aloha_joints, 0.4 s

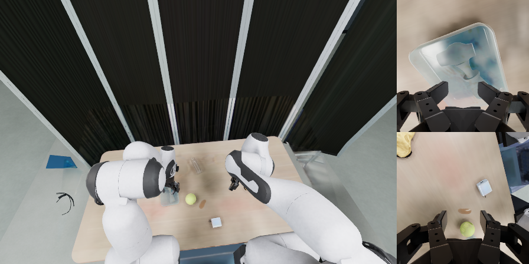R joints 5 -33 7 -157 20 116 67, 304 -129 251, -16 22 -96, -91 34 23, 50. L joints 7 14 -10 -146 9 137 -43, 353 236 36, -37 9 -93, -22 -97 0, 50. Camera -82 46 1112, 65 -1 -76, -2 -100 -1
[0.120, 0.236, -0.176, -2.546, 0.153, 2.388, -0.750, 0.58, 0.086, -0.571, 0.123, -2.735, 0.356, 2.022, 1.162, 0.59]

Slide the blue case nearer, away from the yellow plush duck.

[0.169, 0.078, -0.115, -2.795, 0.226, 2.452, -0.672, 0.59, 0.214, -0.404, 0.193, -2.788, 0.757, 2.195, 1.356, 0.59]
